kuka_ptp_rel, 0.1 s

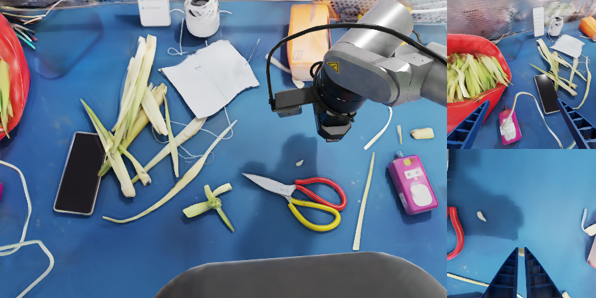R joints -84 -56 87 -78 86 -69 42, 441 -218 41, 0 1 -100, 100 0 0, 8. L joints 17 50 54 -122 -86 -78 -67, 334 413 245, 74 -31 -60, -37 -93 3, 101. Camera 134 3 779, 35 -3 -94, -7 -100 0

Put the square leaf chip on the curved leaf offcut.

R: PTP_REL {A1 1.16, A2 -1.57, A3 -0.30, A4 2.55, A5 -1.08, A6 0.29, A7 -3.71}
R: GRIP(0.0)
